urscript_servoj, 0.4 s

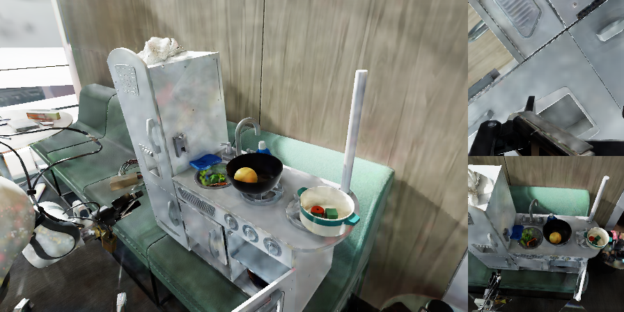R joints 54 69 -29 -110 -91 110 123, 618 -8 348, 71 -70 11, 48 36 -80, 90. Camera -162 -318 880, 90 -2 -43, -3 -100 0
servoj([0.9412, 1.2003, -0.5089, -1.9167, -1.5946, 1.9277, 2.1412])
rq_move(0)

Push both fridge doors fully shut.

servoj([0.9319, 1.2100, -0.5090, -1.9011, -1.5963, 1.9291, 2.1363])
rq_move(1)
